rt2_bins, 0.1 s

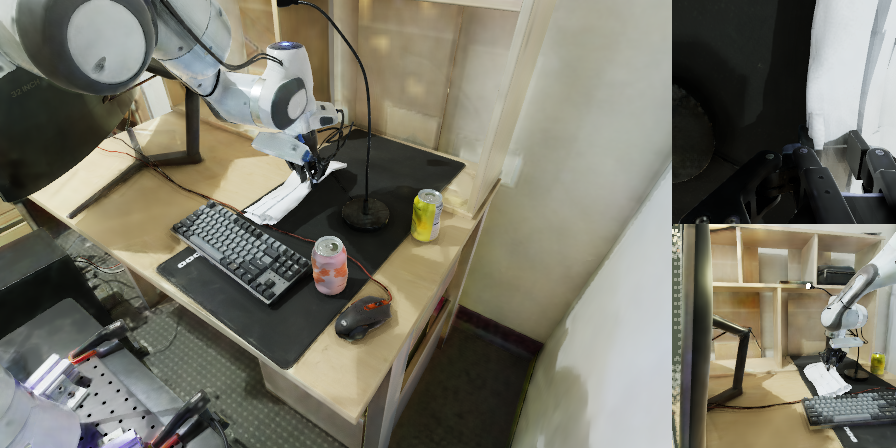R 717 50 70, 11 -1 -99, -2 100 -1, 30. Camera 105 -478 624, 61 44 -65, 58 -81 -1

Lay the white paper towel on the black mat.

0 129 126 123 127 131 128 254
